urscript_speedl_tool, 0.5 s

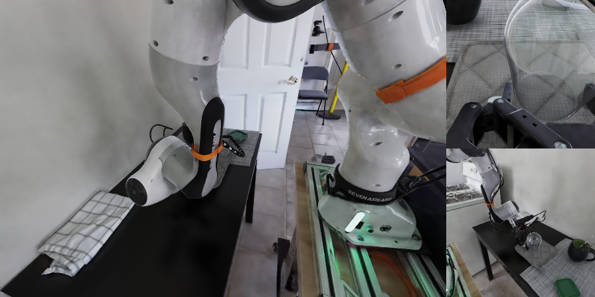R -102 452 576, 32 45 83, 94 -1 -35, 75. Camera 479, -2 54 84, 100 4 0

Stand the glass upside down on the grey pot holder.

speedl(in_tool([-0.002, 0.000, 0.001, 0.00, 0.00, 0.01]), a=5)
rq_move(148)
